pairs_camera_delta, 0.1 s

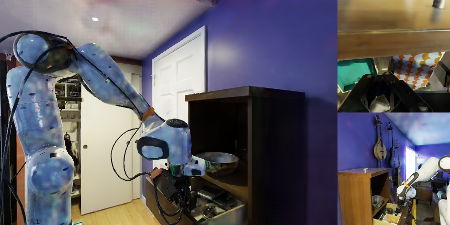R 56 356 628, 9 94 32, -53 -22 82, 60. Camera 513, 1 -100 0

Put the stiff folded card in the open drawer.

position x=+3 y=+12 z=+2 rotation rx=+1.5 ry=+0.0 rz=-0.9 grip=-40
